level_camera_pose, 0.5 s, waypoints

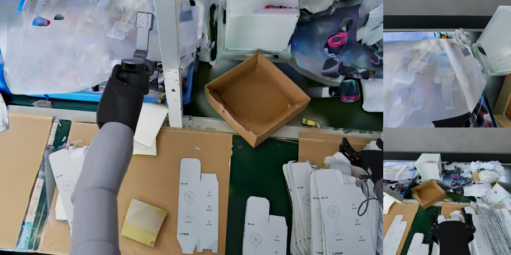R 388 811 301, 2 58 82, 100 1 -3, 70. L -124 1022 655, 7 76 64, 99 0 -11, 27. Camera 1052, 0 92 39, 100 0 0
R597703325502558582600501497070 L469756414507576564599500489027

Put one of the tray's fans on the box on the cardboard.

R597703325502558581600502497070 L469745412507576564599500489000
